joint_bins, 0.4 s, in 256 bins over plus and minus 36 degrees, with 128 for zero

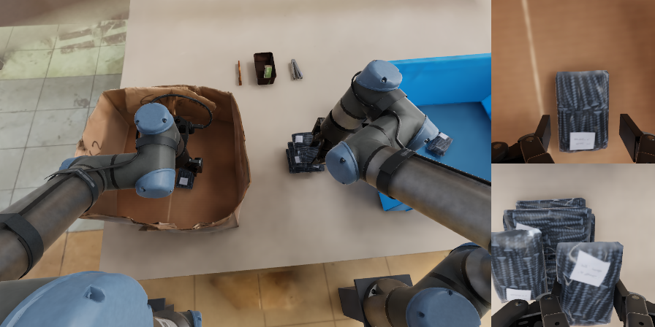R joints -61 -94 -121 -54 104 119, 432 -190 123, -10 22 -97, -99 1 11, 45. L joints -90 -100 -127 -43 89 10, 438 208 47, -1 -3 -100, -20 -98 3, 65. Camera 119 55 835, 39 -5 -92, -9 -100 2

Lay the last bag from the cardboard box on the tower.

128 121 122 141 128 128 16 127 118 124 142 128 127 188
